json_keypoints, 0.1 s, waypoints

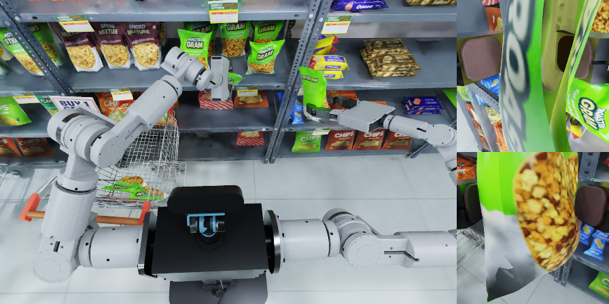R 570 -454 107, 72 50 -48, 50 -85 -14, 69. L 720 -82 111, 71 -20 -68, 68 -7 73, 19. Camera -146 -30 928, 51 -3 -86, -4 -100 1
{"right": {"points": [483.3, -514.8, 164.7, 547.6, -416.7, 113.8, 592.0, -492.3, 101.2]}, "left": {"points": [634.7, -58.1, 192.1, 733.1, -83.6, 125.3, 706.3, -81.0, 96.5]}}

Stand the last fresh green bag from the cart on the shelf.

{"right": {"points": [481.4, -512.7, 166.5, 548.9, -419.9, 114.8, 587.0, -484.6, 104.0]}, "left": {"points": [636.0, -56.1, 193.2, 732.5, -81.2, 124.6, 711.0, -79.5, 101.2]}}
